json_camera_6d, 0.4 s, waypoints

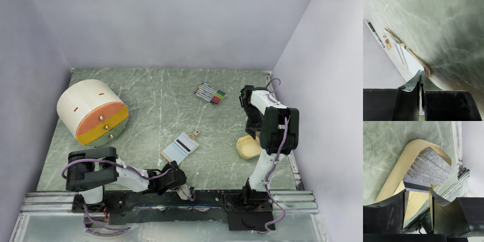R 358 70 1010, 49 58 65, 78 5 -63, 36. L -28 191 976, 44 -16 88, -49 78 38, 0. Camera 948, 4 -52 -85
{"right": {"position": [0.358, 0.070, 1.010], "rotation": [0.397, -0.815, 0.422, 0.776, 0.052, -0.629], "gripper": 0.036}, "left": {"position": [-0.028, 0.191, 0.976], "rotation": [0.751, 0.604, -0.266, -0.492, 0.781, 0.385], "gripper": 0.000}}

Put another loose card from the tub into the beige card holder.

{"right": {"position": [0.360, 0.073, 1.013], "rotation": [0.401, -0.809, 0.430, 0.776, 0.050, -0.629], "gripper": 0.036}, "left": {"position": [-0.034, 0.201, 0.982], "rotation": [0.742, 0.613, -0.270, -0.521, 0.782, 0.342], "gripper": 0.000}}
